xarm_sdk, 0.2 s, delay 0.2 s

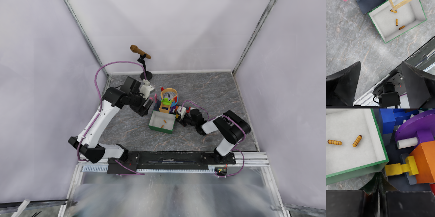R 265 -50 38, 45 78 -43, 87 -49 2, 1. L 220 155 283, 36 -35 -87, -69 -72 0, 70. Camera -173 0 971, 50 5 -87, 1 -100 -5
right.set_servo_cartesian([265.1, -50.1, 37.8, 177.2, -64.8, 63.0])
right.set_gripper_position(8)
left.set_servo_cartesian([220.2, 155.0, 282.8, -179.7, -30.1, -44.1])
left.set_gripper_position(700)

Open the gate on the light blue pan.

right.set_servo_cartesian([266.4, -56.0, 40.5, 175.0, -65.1, 64.7])
right.set_gripper_position(14)
left.set_servo_cartesian([220.2, 155.0, 282.8, -179.8, -30.1, -44.1])
left.set_gripper_position(709)
